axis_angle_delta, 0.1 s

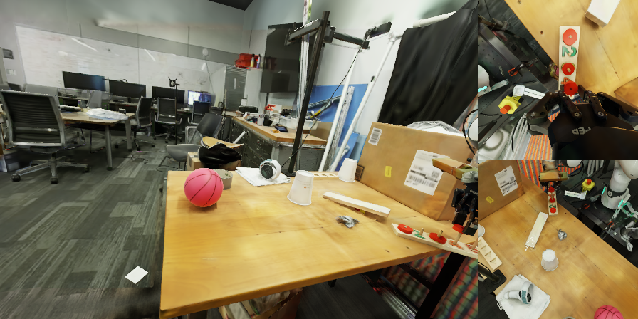R 351 -240 73, 1 0 -100, 81 -59 1, 36. Camera 91 535 330, 91 -30 -29, -28 -95 13

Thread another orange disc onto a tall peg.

position: -0.1 0.2 -0.3; rotation: 0.35 0.31 -0.88 0.4; gripper: 0.0
